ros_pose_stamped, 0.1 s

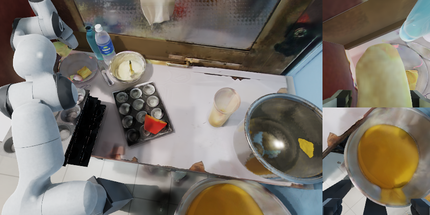R 330 -216 316, 0 -2 -100, 1 -100 2, 78. L 313 965 193, -2 13 -99, 36 -92 -13, 60. Camera 274 45 966, 26 33 -91, 79 -62 0
right_pose: {position: {x: 0.3304, y: -0.2160, z: 0.3159}, orientation: {x: 1.000, y: 0.007, z: 0.000, w: 0.009}}
right_gripper: {position: 0.0780}
left_pose: {position: {x: 0.3130, y: 0.9653, z: 0.1926}, orientation: {x: -0.981, y: -0.185, z: 0.000, w: 0.064}}
left_gripper: {position: 0.0598}

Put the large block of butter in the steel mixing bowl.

left_pose: {position: {x: 0.3224, y: 0.9245, z: 0.2508}, orientation: {x: -0.981, y: -0.182, z: 0.012, w: 0.058}}
left_gripper: {position: 0.0563}
